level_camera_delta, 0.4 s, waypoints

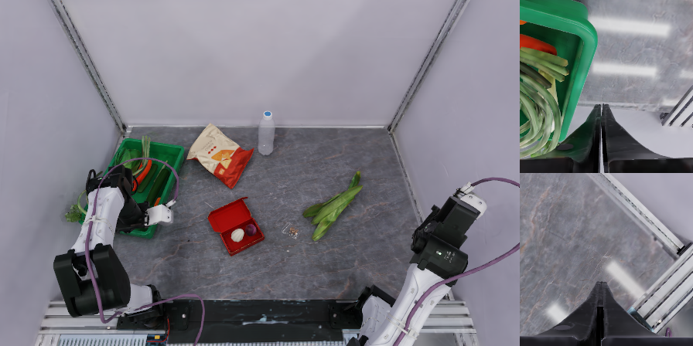R 441 717 309, 53 64 55, 72 0 -69, 0. L -376 864 378, 2 100 0, 16 0 -99, 0. Camera 981, 1 83 56, 100 -2 0

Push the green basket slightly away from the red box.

R500500500500500500500 L476504490498496502500
